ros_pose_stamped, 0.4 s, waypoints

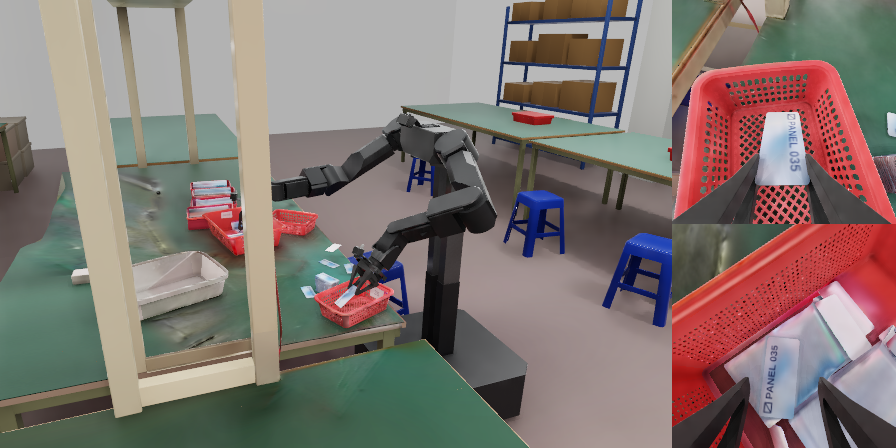R 683 -276 89, 51 -18 -84, -39 -92 -5, 53. L 452 386 78, 74 17 -65, 24 -97 3, 34. Camera 982 1690 807, -32 -88 -34, -94 34 0
right_pose: {position: {x: 0.6832, y: -0.2759, z: 0.0894}, orientation: {x: 0.939, y: -0.200, z: 0.279, w: 0.035}}
right_gripper: {position: 0.0531}
left_pose: {position: {x: 0.4517, y: 0.3855, z: 0.0785}, orientation: {x: -0.901, y: -0.116, z: -0.417, w: 0.039}}
left_gripper: {position: 0.0343}

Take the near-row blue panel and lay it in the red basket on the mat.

right_pose: {position: {x: 0.6829, y: -0.2750, z: 0.0716}, orientation: {x: 0.933, y: -0.235, z: 0.268, w: 0.043}}
right_gripper: {position: 0.0536}
left_pose: {position: {x: 0.4500, y: 0.3860, z: 0.0567}, orientation: {x: -0.898, y: -0.156, z: -0.408, w: 0.054}}
left_gripper: {position: 0.0243}
